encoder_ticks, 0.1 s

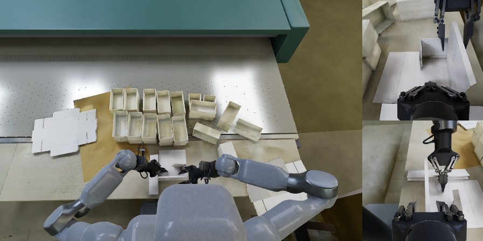R joints 19 26 -82 122 49 -21 -26, 301 -18 65, -2 67 -75, 100 2 0, 49. L joints 41 -42 11 -106 -4 28 60, 356 53 10, 2 -67 -74, -100 -3 -1, 0. Camera 21 2 1242, 47 -3 -88, -2 -100 2
2266,2341,1112,3434,2604,1806,1748,49,2516,1565,2172,837,1999,2364,2727,0

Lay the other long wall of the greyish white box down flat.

2297,2281,1117,3480,2596,1795,1711,60,2517,1565,2174,839,2001,2368,2728,0
